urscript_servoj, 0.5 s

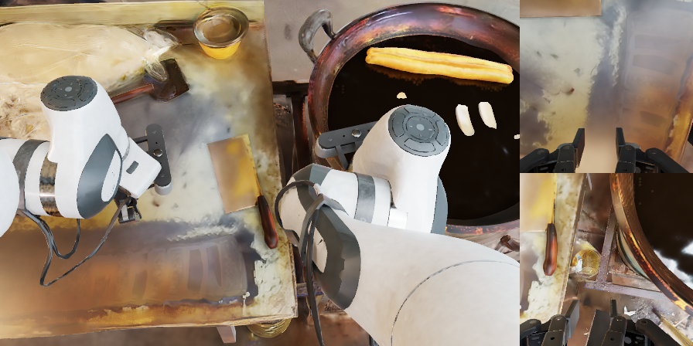R joints -8 -31 25 -171 27 149 -26, 342 -180 194, 16 6 -99, 31 -95 0, 38. L joints 5 -15 -11 -165 -4 150 70, 345 219 149, -1 0 -100, -95 -31 1, 38. Camera -3 -42 970, 47 3 -88, 6 -100 0
servoj([-0.1390, -0.5356, 0.4347, -2.9799, 0.4645, 2.6011, -0.4465]) # right
rq_move(147) # right
servoj([0.0886, -0.2644, -0.1985, -2.8820, -0.0739, 2.6179, 1.2143]) # left
rq_move(147) # left

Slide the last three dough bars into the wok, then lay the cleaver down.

halt
